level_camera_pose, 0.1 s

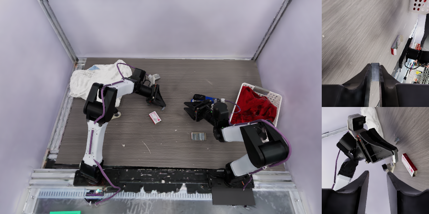R 123 835 494, -56 31 77, 4 94 -35, 30. L 4 895 541, 88 47 -8, 45 -87 -20, 11. Camera 948, -1 86 50, 100 1 0
R531709374444531577504594465030 L501724385588547492545413480011

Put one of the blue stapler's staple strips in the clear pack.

R528703376444520581495596473030 L505713386596528504528404505009
